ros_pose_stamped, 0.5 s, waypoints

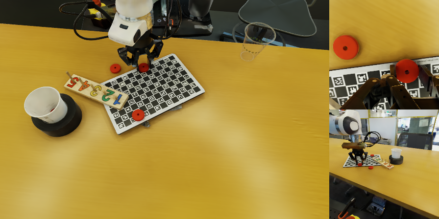R 468 33 24, 0 0 -100, -35 94 0, 36. Camera 894 95 543, -44 1 -90, 1 100 1
pose: {position: {x: 0.4684, y: 0.0328, z: 0.0236}, orientation: {x: -0.176, y: 0.984, z: -0.001, w: 0.002}}
gripper: {position: 0.0360}

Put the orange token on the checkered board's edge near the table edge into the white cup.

pose: {position: {x: 0.5292, y: -0.0490, z: 0.1125}, orientation: {x: -0.098, y: 0.995, z: 0.000, w: 0.001}}
gripper: {position: 0.0000}
